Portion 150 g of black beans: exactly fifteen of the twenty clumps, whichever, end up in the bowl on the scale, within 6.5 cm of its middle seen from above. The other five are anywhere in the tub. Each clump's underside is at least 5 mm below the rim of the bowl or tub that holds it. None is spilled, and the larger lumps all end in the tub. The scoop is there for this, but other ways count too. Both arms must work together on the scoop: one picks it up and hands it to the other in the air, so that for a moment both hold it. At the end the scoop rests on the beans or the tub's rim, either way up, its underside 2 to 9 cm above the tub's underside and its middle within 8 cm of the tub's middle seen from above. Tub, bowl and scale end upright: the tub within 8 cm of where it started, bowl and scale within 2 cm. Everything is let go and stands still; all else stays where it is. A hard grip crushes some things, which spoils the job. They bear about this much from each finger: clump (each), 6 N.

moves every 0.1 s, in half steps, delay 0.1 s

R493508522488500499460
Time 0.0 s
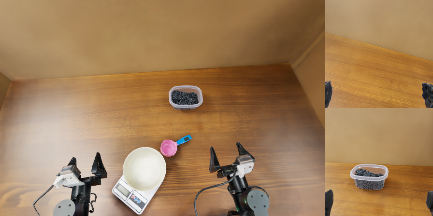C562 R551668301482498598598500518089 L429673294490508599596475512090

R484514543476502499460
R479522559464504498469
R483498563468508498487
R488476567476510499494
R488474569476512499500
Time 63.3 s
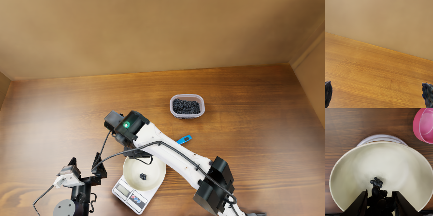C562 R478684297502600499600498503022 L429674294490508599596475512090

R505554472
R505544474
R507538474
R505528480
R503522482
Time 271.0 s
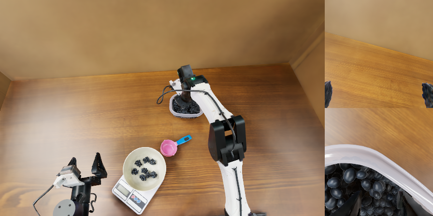C562 R523712368494597525578489562033 L429674294490508599596475512090

R504502496
R504498496
R504498496
R504498496
R502498496498500500495
R502498498498500500495
R502496498500500500495
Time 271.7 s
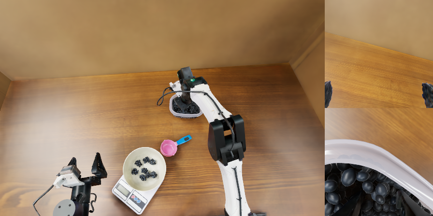C562 R523714368494597524578490562029 L429674294490508599596475512090

R502496502502502498495
R504496500500502498495
R504496500500502498495
R504494502502500498495
R504494502
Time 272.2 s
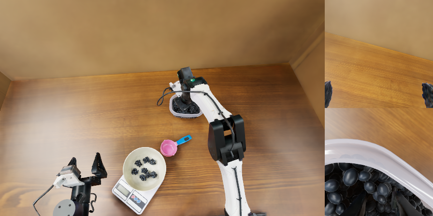C562 R522714368493597524578490562021 L429674294490508599596475512090

R504496502
R504496502
R504496502
R504496502
R502496502
R502496502
R502496500
R500496502
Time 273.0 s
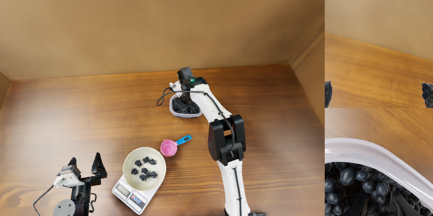C562 R523714368494597524578489562020 L429674294490508599596475512090

hold
R498496500
R498496502
R498488502
R498480504504500502500
R496466508508500502500
R496456508510500503500
R491442514514500505500
R485430519518498509500
R481418521518498509500
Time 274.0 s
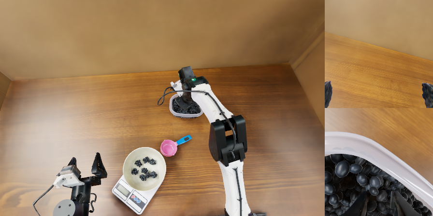C562 R524712368496597526578487561020 L429674294490508599596475512090

R479412519516498509500
R476418509509508511500
R472418503507518514500
R466424498507532516500
R464430496507540520500
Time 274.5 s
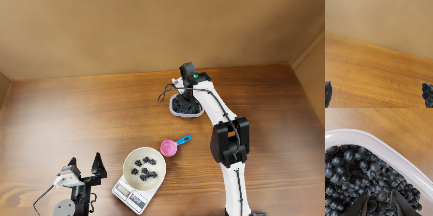C562 R525705366496597524582489557020 L429674294490508599596475512090

R460434496507546520500
R454438492505546522500
R450442489503548522500
R448442489503548522500
R450440491505548522500
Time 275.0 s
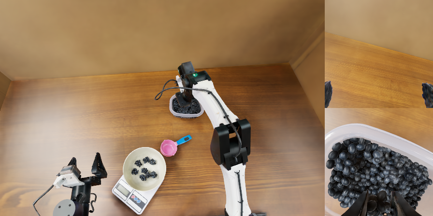C562 R524702362498598520595496532020 L429674294490508599596475512090

R450440493507544522500
R454440498509534521500
R458446496507528518500
R460454492503524516500
R460458490503522516500
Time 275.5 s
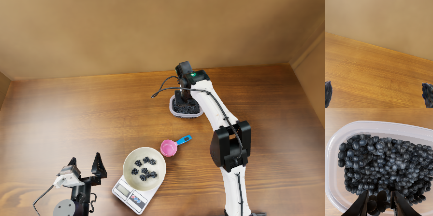C562 R522698359498598519600501508020 L429674294490508599596475512090

R456458492503522516500
R456456492505518514500
R458458498507510514500
R460458504509504515500
R464460504509502513500
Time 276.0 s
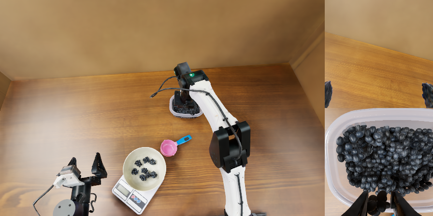C562 R521698356498599516600502495020 L429674294490508599596475512090

R464462502507500512500
R464462502507498512500
R468464504507498510500
R476472505508498508500
R488484503
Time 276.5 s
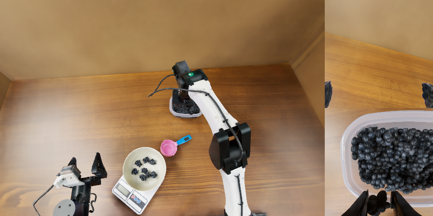C562 R517694356494598519600507496020 L429674294490508599596475512090

R498496500
R500506502
R502506502
R502506502
R502506502
R502506502
R502506502
R500506502
R500506500
R500506500
R500506500
R500506500
R500506500
R500506500
R500506500
R500506500
R500506500
R489500481496500498500
R476496465
R465492446494500498500
R461486434492500498500
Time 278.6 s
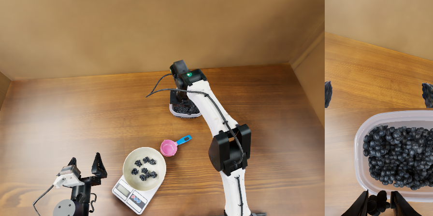C562 R515693354493598519600508497020 L429674294490508599596475512090

R465470434496502498500
R471462434498504498500
R473462435496504496500
R476468433494504494500
R476474433496504494500
